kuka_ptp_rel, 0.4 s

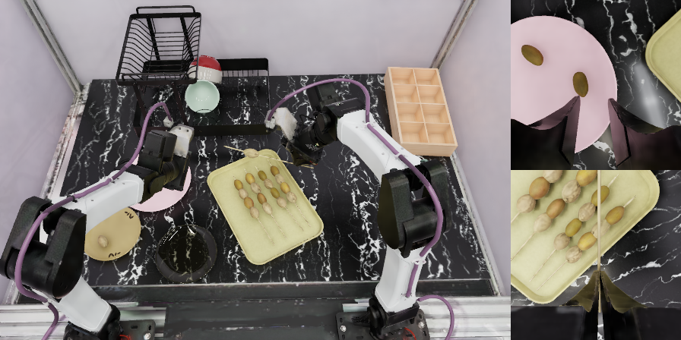R joints 15 108 88 -49 -28 -51, 384 -138 131, 18 54 -82, 95 -31 0, 2. L joints -23 96 56 -8 -7 1, 385 173 80, 66 -14 -74, -32 -94 -11, 30. Camera -151 -25 956, 53 -1 -85, -4 -100 -1

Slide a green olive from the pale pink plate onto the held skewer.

R: PTP_REL {A1 0.00, A2 0.00, A3 0.00, A4 -0.24, A5 0.00, A6 0.00}
R: GRIP(0.0)
L: PTP_REL {A1 1.47, A2 1.98, A3 -0.54, A4 1.28, A5 -0.03, A6 -3.87}
